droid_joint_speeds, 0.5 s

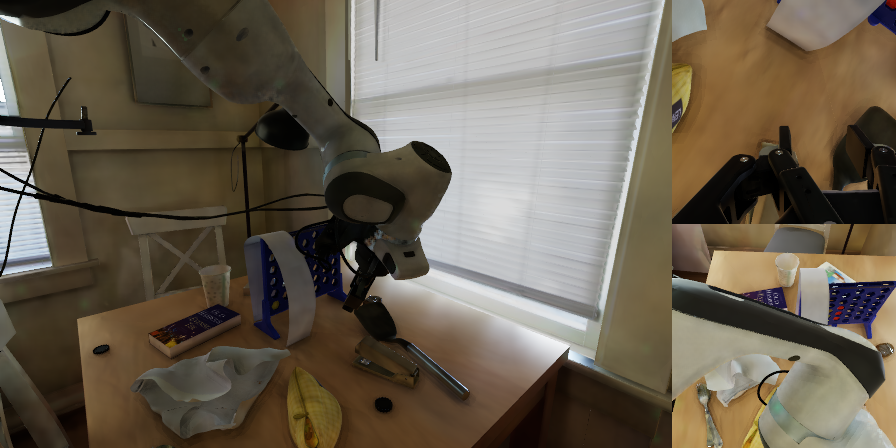R joints -32 37 16 -98 29 127 25, 653 -93 158, 10 53 -84, 86 37 34, 45. Camera 181 -517 461, 69 69 -23, 70 -71 -1

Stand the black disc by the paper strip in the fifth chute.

[0.23, -0.03, -0.30, -0.27, -0.66, 0.59, -0.22, 0.49]
